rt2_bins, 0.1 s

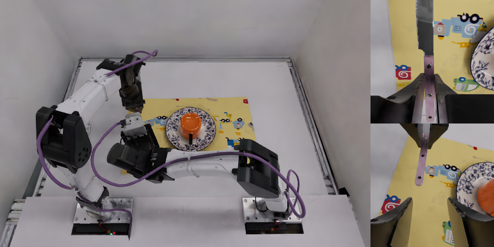R 229 158 173, 92 20 -32, 25 -96 10, 44. L 351 193 139, 27 -1 -96, 14 -99 5, 12. Camera -111 12 851, 49 0 -87, 0 -100 0

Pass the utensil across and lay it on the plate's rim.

0 128 128 128 128 128 128 130 126 126 129 128 128 129 255
